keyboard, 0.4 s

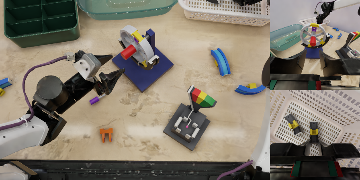R 356 805 627, -27 71 65, 92 -1 39, 30. L -62 690 319, 74 1 67, 67 -1 -74, 50. Camera 848, -1 94 33, 100 1 0

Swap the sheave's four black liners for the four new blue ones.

R> a1 x14
